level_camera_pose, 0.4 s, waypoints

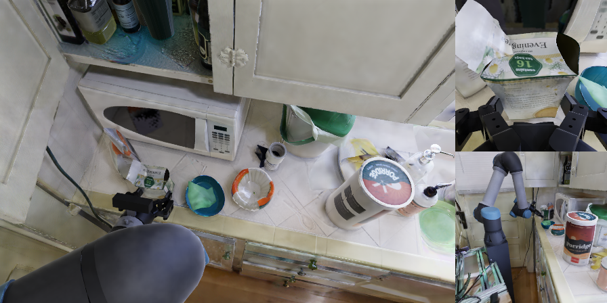R -208 808 307, 16 57 81, 98 0 -19, 73. Camera 883, 0 88 48, 100 0 0
R448702327516557581598500481073

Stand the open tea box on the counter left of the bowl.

R448705327516557581598500481032
